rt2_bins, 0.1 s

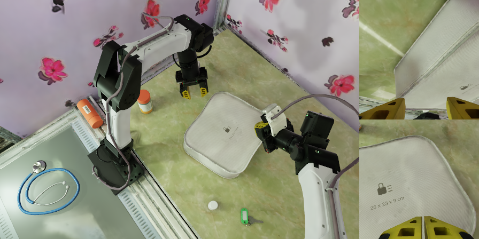R 402 66 159, 8 77 -63, 100 -5 6, 0. L 323 284 151, -6 -42 -91, 81 -55 20, 35. Camera 30 2 837, 25 32 -91, 78 -62 0

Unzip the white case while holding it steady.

0 127 140 121 131 128 138 255 132 128 128 126 116 105 156
